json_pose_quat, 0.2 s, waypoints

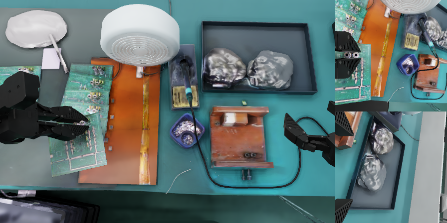R 476 -333 120, 77 23 -60, 28 -96 -1, 108. L 416 189 160, 13 -53 -84, -98 -22 -1, 11. Camera 273 -3 753, 28 0 -96, 1 -100 1
{"right": {"position": [0.476, -0.333, 0.120], "rotation": [0.069, -0.885, -0.126, -0.443], "gripper": 0.108}, "left": {"position": [0.416, 0.189, 0.160], "rotation": [0.173, 0.748, -0.600, 0.226], "gripper": 0.011}}

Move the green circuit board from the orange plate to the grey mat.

{"left": {"position": [0.427, 0.192, 0.153], "rotation": [0.158, 0.761, -0.586, 0.227], "gripper": 0.000}}
